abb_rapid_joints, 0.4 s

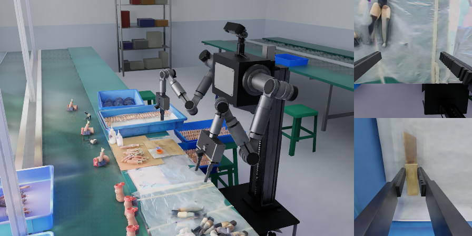R joints 130 -103 -39 -116 -45 125 -70, 293 -469 59, 4 1 -100, 2 -100 -1, 19. L joints -109 -85 106 -133 -10 134 -23, 389 397 125, 28 -2 -96, 0 -100 2, 92. Camera 943 1614 869, -32 -88 -34, -94 34 0
T_ROB_R: MoveAbsJ [129.8,-103.3,-39.3,-116.0,-45.1,124.6,-70.5], vmax, fine, tool0;
T_ROB_R: g_MoveTo 18.6;
T_ROB_L: MoveAbsJ [-109.0,-84.5,105.9,-133.1,-9.7,133.6,-22.6], vmax, fine, tool0;
T_ROB_L: g_MoveTo 92.0;

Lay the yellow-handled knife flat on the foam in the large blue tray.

T_ROB_R: MoveAbsJ [127.8,-104.1,-36.9,-119.2,-47.0,124.3,-73.8], vmax, fine, tool0;
T_ROB_R: g_MoveTo 0.0;
